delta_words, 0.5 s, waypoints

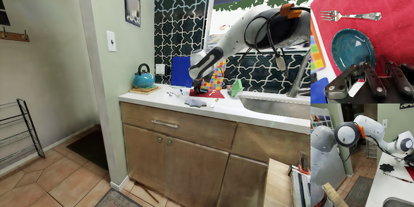R 360 240 973, 28 87 40, -50 48 -72, 30. Camera 263, 0 33 94, 100 0 0

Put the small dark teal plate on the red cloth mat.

R left 21 up 85 near 32 tipaway 0 open 1
